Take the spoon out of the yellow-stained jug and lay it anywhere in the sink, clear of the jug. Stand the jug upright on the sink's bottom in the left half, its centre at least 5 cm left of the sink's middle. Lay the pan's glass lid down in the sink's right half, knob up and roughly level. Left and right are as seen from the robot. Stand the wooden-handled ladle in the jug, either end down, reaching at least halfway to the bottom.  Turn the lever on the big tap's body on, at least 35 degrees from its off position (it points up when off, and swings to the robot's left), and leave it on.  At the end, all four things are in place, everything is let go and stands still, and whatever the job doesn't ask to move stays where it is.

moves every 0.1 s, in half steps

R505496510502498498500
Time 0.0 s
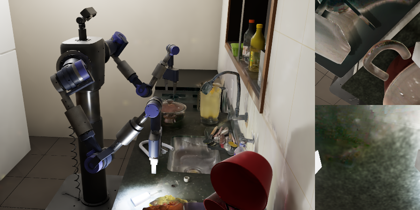C520 R497700577498600500489500401089e440684576 L525681811502600501558499419089e482672781

R514490521503494492500 L501500494
R529484543504488485495 L501500494
R539478562506482479495
R551470583509478473493
R559464598511474471494e514500533
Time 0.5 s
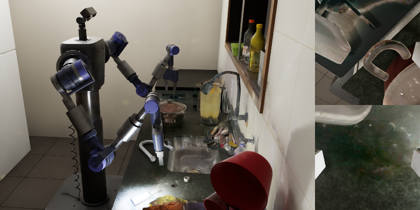C520 R506696593514599507504506400081e441685582 L525681811502600501558499419089e482672781

R562462604511472469491e513500531
R563460602510472467492
R564460604513472468492
R562460606513472468493
R560460606510472467492
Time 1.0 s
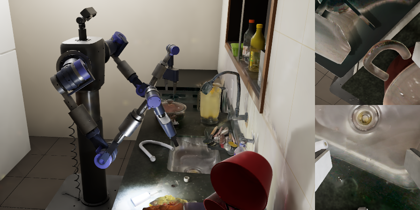C520 R524686620538589524533511406067e443685592 L525681811502600501558499419089e482672781

R558460604510470467493
R558458606512470466493
R556458607512472466495
R554456607512472466494e498502520
R554454607512470466495e500500516
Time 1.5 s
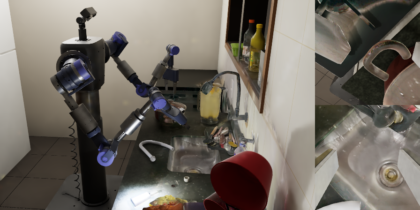C520 R539677649553571546561506421056e442686600 L525681811502600501558499419089e482672781

R552454607512470464495
R548454607514470464500
R546454608514470464500
R546452608514470464500
R542450608514468464500
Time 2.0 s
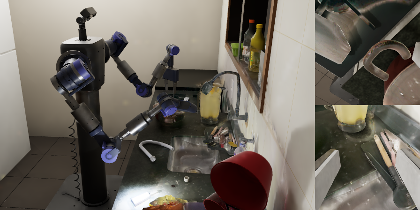C520 R553666678555546570581490442052e444685606 L525681811502600501558499419089e482672781

R542450608514468464500
R542450608514470464500
R538448609514470464500
R536448607514470464500
R538446605514470466500
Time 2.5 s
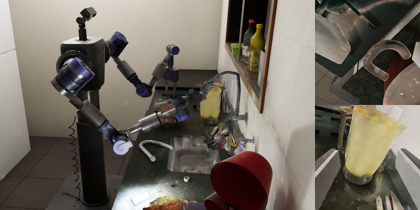C520 R563656708541520589588467466052e454678615 L525681811502600501558499419089e482672781

R532452589513474470500
R526458574509478475500
R517466548506486483500
R509474529505492491500
R504484514503496494500
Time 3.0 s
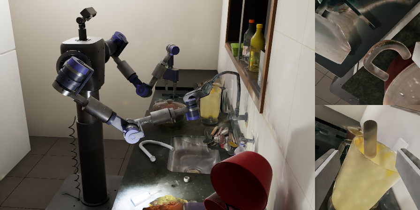C520 R569649722530508595586455477052e465668623 L525681811502600501558499419089e482672781

R500486504
R500490502
R500490502
R500490500
R500492500
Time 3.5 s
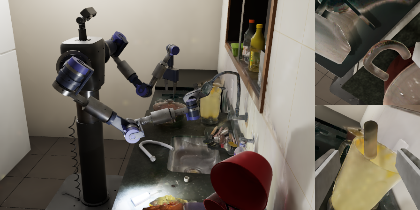C520 R569649722529508595586454477052e465667623 L525681811502600501558499419089e482672781

R500496502
R500496502
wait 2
R503498510
R506494521
R513490543
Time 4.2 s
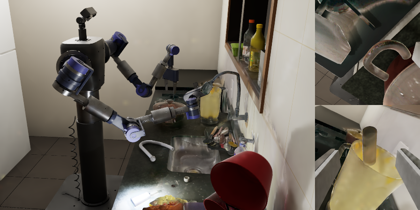C520 R570648726529507595586454477052e466666625 L525681811502600501558499419089e482672781

R517488561
R514490557
R513496549
R510500539
R507498529
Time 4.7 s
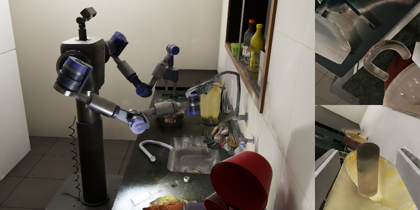C520 R573647738529507595586454477052e470659632 L525681811502600501558499419089e482672781

R505498513500498502495e510488501
R500500504500498502495e508496495
R500500500500500500493
R500500500500500500493
R500498500500500500493
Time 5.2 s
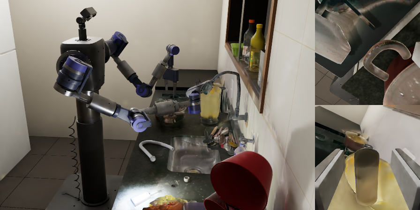C520 R574647740528507596586454478041e471657633 L525681811502600501558499419089e482672781

R500500500500500500493
R500502500500500500493
R500500500500500500493
R500498500500500500493
R500500500500500500493
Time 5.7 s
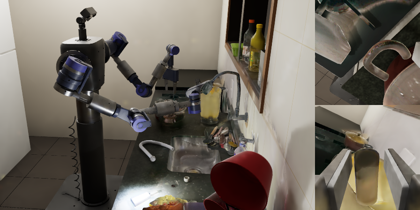C520 R574647740528507596586454478028e471657633 L525681811502600501558499419089e482672781

R500500500500500500493
R500500500500500500493
R500500500500500500493
R500500500500500500493
R500500500500500500493
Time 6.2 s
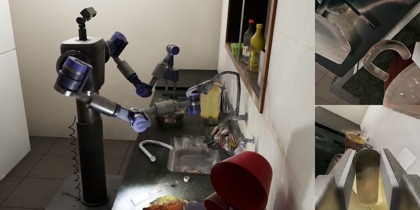C520 R574647740528507596586454478021e471657633 L525681811502600501558499419089e482672781

R500500500500500500495
R500500500500500500507
hold
hold
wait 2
R500488498
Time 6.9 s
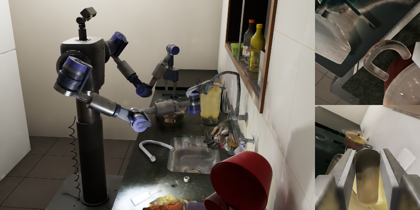C520 R573646740528507596586454478021e471657633 L525681811502600501558499419089e482672781

R498472498
R496442496
R491416493
R491394489
R491380489
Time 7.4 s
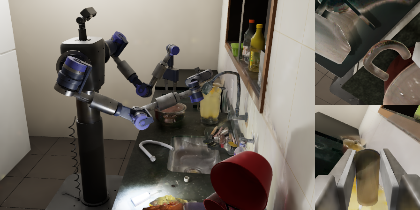C520 R572626738529507596587455477021e475653631 L525681811502600501558499419089e482672781

R491374489
R489372489
R487376487
R486372483500502500500
R472430449508520519500
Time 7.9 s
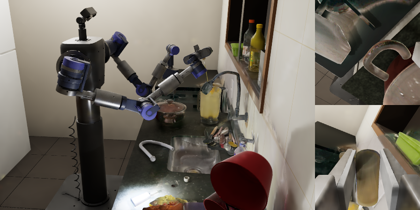C520 R568592733532506595587459474021e481645630 L525681811502600501558499419089e482672781

R456486414514534535500
R453538403515540541500
R453556399517542542500e419598493
R457566400519542544500e416586501
R463570403519542544500
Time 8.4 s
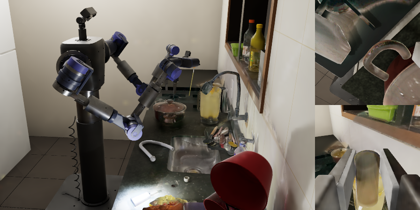C520 R556603707562512578578502437021e465666626 L525681811502600501558499419089e482672781

R470576409517542544500
R474580412517542546500
R483584415517542546500e454532501
R489590419517542546500e467526490
R495590416517542544500
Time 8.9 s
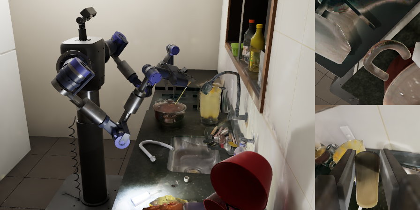C520 R551625683579533551537542417021e450676629 L525681811502600501558499419089e482672781

R495590420519542546500
R493592420519542546500e491506495
R494590422517542546500e508504477
R497590418515542547500
R493590420519542546500
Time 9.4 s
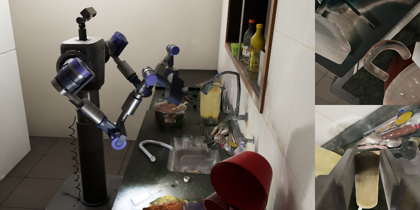C520 R549650661574561527479560423021e448677630 L525681811502600501558499419089e482672781

R494588422519542546500e518496482
R494588422517542546500e531496466
R495588418517542544500
R493588420519542546500
R494588422519542546500e530488477
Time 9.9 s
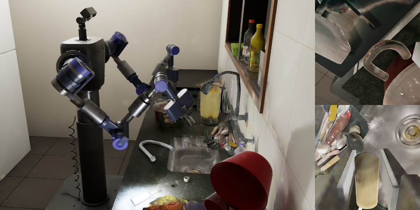C520 R547675640549586515427550454021e453674628 L525681811502600501558499419089e482672781

R493590420519542546500e533490466
R495590418517540546500
R496588424517540544500
R504594443514530533500
R512598460511520523500
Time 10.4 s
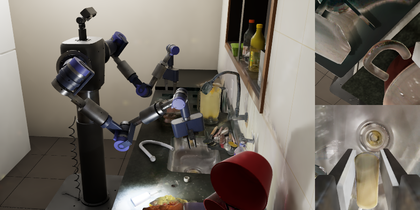C520 R547699621520597517403522489021e460672621 L525681811502600501558499419089e482672781

R519596476505512511500
R523598491
R523592493500504502500
R524588495500506502500
R526578495500516500500
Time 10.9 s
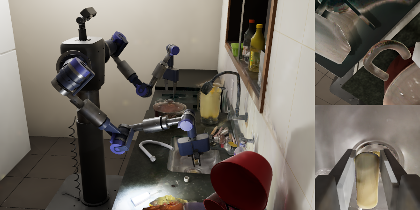C520 R553724618518597517402519497021e458674618 L525681811502600501558499419089e482672781

R526568495500526500500
R517552494500520500500
R510540499500512500500
R504528500
R500520500
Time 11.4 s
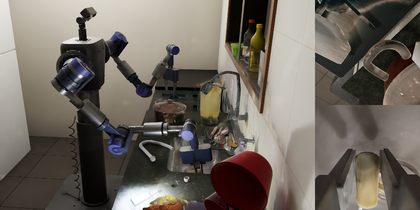C520 R557736617520597514402519510021e456675619 L525681811502600501558499419089e482672781

R500510500e499504488
Re499504490
hold
hold
hold
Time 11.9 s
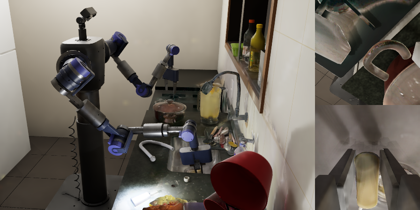C520 R557737617520597514402519510021e456675618 L525681811502600501558499419089e482672781

R500500500500500500520
R500500500500500500520
R500500500500500500505
hold
hold
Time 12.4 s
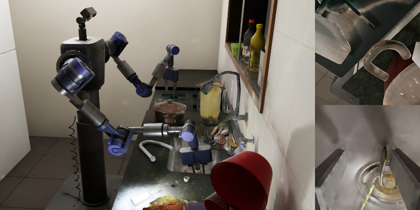C520 R557737617520597514402519510041e456675618 L525681811502600501558499419089e482672781

hold
R498486500
R498472500
R494442503500496498500
R491416507500492496500
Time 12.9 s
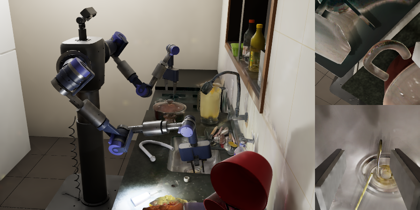C520 R555728617520597514402519509041e456675618 L525681811502600501558499419089e482672781

R485398526495474487500
R476386541490458479500
R471388551489452475500
R472390553489450473500
R469400566489446471500
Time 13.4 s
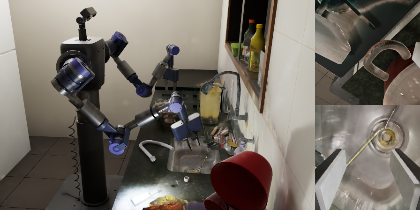C520 R549697630535592517414539466041e453677621 L525681811502600501558499419089e482672781

R468410576489444471500e485514490
R464434590487444471510e479518488
R464452598487442469510
R463462605487442469509
R462466609487444469507
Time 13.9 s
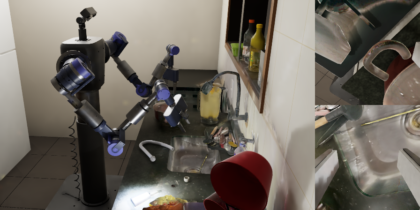C520 R540682656547583529459550424056e447681620 L525681811502600501558499419089e482672781

R460468609489442471509
R462466609489442471508
R464468613487444469508
R464472617487442469506e511500489
R467476620487444471505e519494492
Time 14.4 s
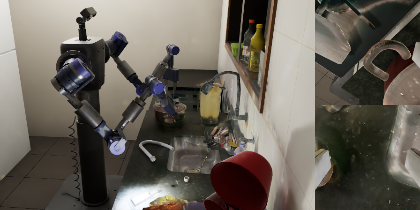C520 R529674687548574547521543412072e446682619 L525681811502600501558499419089e482672781

R469480620489446471500
R471486624489446473500
R475490625489450475500
R478492627489452475500
R480496627489452475500
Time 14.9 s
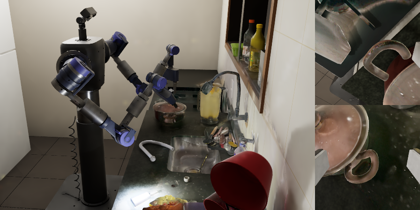C520 R523672721539569561569522431074e453677624 L525681811502600501558499419089e482672781

R481498625491454475500
R480498627491454475500
R481498607492462479500e547456527
R485496588492468485500e545456523
R494496559495478489500
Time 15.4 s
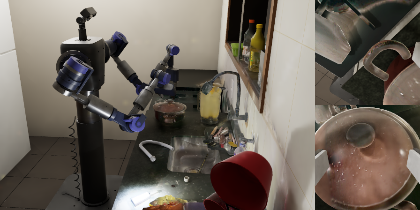C520 R519671749528568568592503460074e462668631 L525681811502600501558499419089e482672781

R496496537497488492500
R496496517500494496500
R498498504
hold
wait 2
R503508508
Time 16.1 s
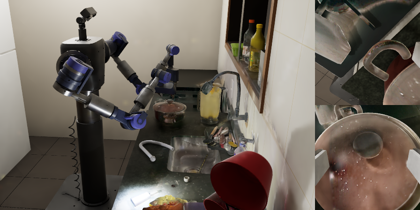C520 R518672752526568569593501464074e463666633 L525681811502600501558499419089e482672781

R505516513
R511530525
R514542539
R512538537e507488513
R510532533e511486511
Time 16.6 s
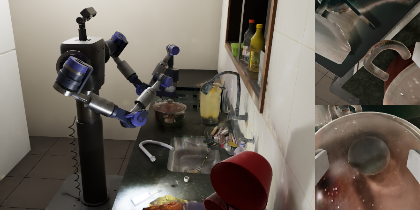C520 R521680760526567569593501464074e463665637 L525681811502600501558499419089e482672781

R511524525
R508518517
R503508510498500500460
R500500502498500500460
R500498500500500500460
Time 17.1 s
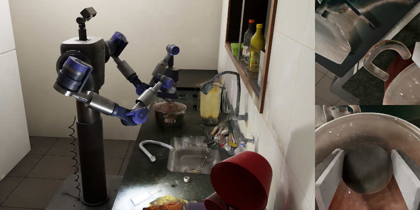C520 R523683763526568569593500464042e463663638 L525681811502600501558499419089e482672781

R498500500500500500460
R498500500500500500460
R500500500500500500460
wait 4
R500488500
R500476500
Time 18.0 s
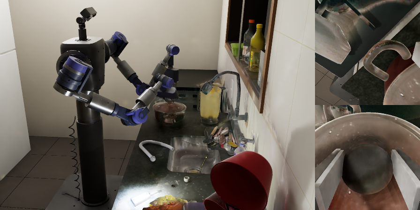C520 R523683763526568568593500464042e464663638 L525681811502600501558499419089e482672781

R503448490
R506426477
R519448434502506500490
R529482394502510500490
R531498380500512500490
